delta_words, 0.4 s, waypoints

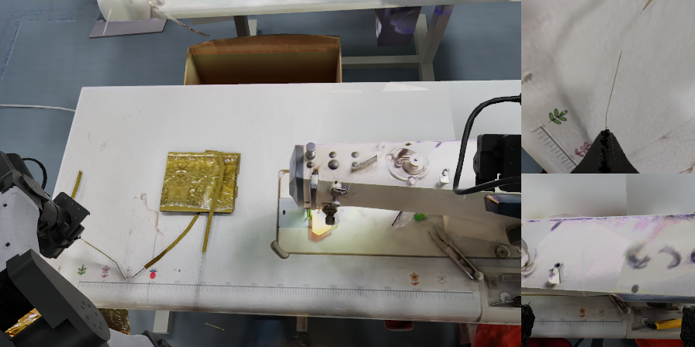R 284 550 260, 3 89 45, 100 1 -7, 94. L -430 784 258, -10 99 11, 59 -3 81, 1. Camera 864, -8 90 43, 100 9 0

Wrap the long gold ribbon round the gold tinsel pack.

R right 0 L right 64 up 100 away 13 tipaway 5 cw 13 tipleft 7 close 1
